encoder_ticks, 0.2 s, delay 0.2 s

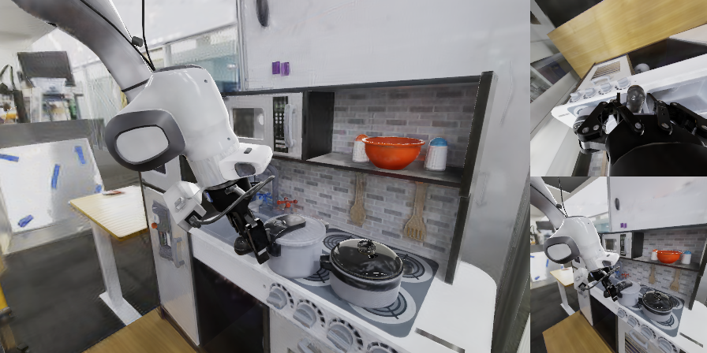R joints 10 22 -21 -138 40 176 -24, 532 -170 132, 30 -13 -95, 40 92 0, 61. Camera 196 -467 405, 75 60 -27, 62 -78 -2
2164,2301,1811,474,2507,4053,1774,61

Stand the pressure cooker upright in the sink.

2121,2308,1852,484,2524,4067,1738,58
